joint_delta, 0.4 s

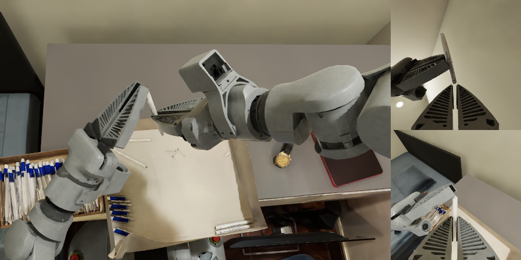R joints 38 -44 -119 -96 122 -47 -2, 610 -30 322, 36 48 -80, 66 -73 -14, 8. L joints 34 46 94 -89 73 55 33, 641 9 370, 63 -61 49, 78 45 -44, 8. Camera 372 27 881, 34 -19 -92, -14 -98 15

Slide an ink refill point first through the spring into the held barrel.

R500500500500500500500497 L493554500447501496498499
